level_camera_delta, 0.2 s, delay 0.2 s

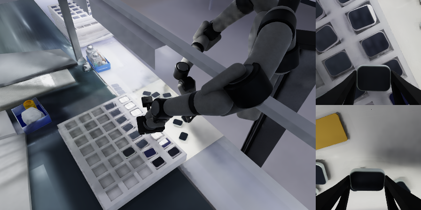R 137 810 715, 0 100 0, 48 0 -88, 47. L -35 736 588, -7 90 42, 98 0 18, 47. Camera 846, 0 71 70, 100 0 0

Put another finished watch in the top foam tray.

R534501468500484501494 L445500483501476501494
